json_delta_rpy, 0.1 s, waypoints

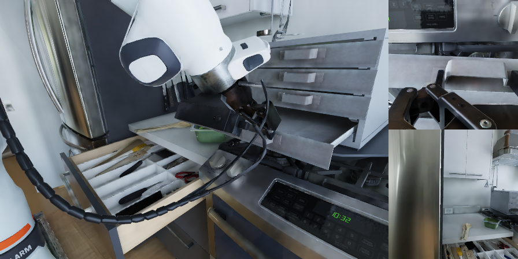R 468 -288 166, 60 -10 -79, 13 99 -3, 82. Camera 60 -500 339, 66 67 -33, 69 -72 -7

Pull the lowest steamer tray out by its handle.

{"arm": {"position": {"x": -28.3, "y": 0.5, "z": 0.0}, "rotation": {"roll": 1.5, "pitch": -0.2, "yaw": -1.3}, "grip": 1.00}}
